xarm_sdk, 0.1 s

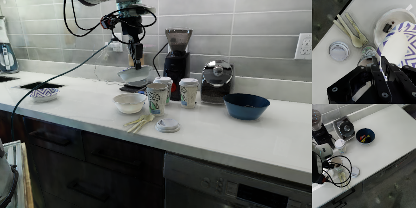R 502 112 208, 10 -3 -99, 25 97 0, 10. Camera 131 -566 338, 52 78 -35, 83 -56 -1
arm.set_servo_cartesian([502.3, 112.4, 208.3, -180.0, 5.8, 165.8])
arm.set_gripper_position(99)

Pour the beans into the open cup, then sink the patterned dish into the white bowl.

arm.set_servo_cartesian([472.9, 133.1, 176.1, -195.6, 3.6, 161.1])
arm.set_gripper_position(0)
